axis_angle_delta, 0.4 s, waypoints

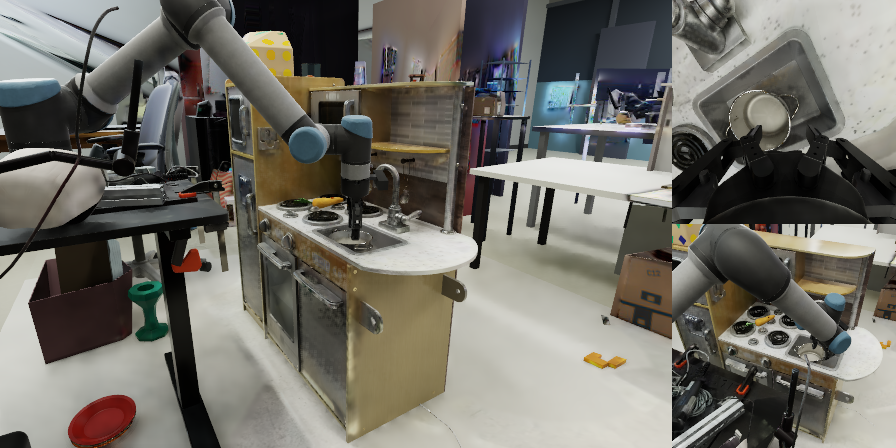R 687 -247 103, 6 12 -99, -42 -90 -14, 69. Camera 150 -1117 437, 46 84 -30, 87 -48 0

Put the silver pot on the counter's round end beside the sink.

position: -0.1 -0.3 -4.9; rotation: 0.58 0.82 0.02 0.1; gripper: 3.2
